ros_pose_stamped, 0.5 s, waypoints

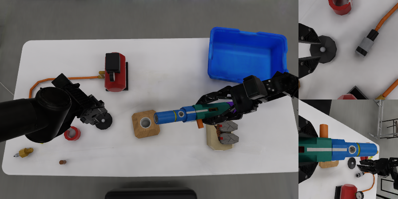R 438 -163 202, -16 78 -61, 98 20 0, 46. L 450 197 73, 0 0 -100, 72 -70 0, 27. Camera 302 -1 849, 27 1 -96, 0 -100 -1
right_pose: {position: {x: 0.4380, y: -0.1629, z: 0.2018}, orientation: {x: -0.569, y: -0.693, z: -0.281, w: 0.343}}
right_gripper: {position: 0.0459}
left_pose: {position: {x: 0.4503, y: 0.1970, z: 0.0726}, orientation: {x: -0.921, y: -0.390, z: -0.002, w: 0.001}}
left_gripper: {position: 0.0267}

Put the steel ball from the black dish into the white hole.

right_pose: {position: {x: 0.4383, y: -0.1630, z: 0.2019}, orientation: {x: -0.569, y: -0.693, z: -0.281, w: 0.343}}
right_gripper: {position: 0.0350}
left_pose: {position: {x: 0.4467, y: 0.1952, z: 0.0244}, orientation: {x: -0.921, y: -0.390, z: 0.000, w: 0.003}}
left_gripper: {position: 0.0258}
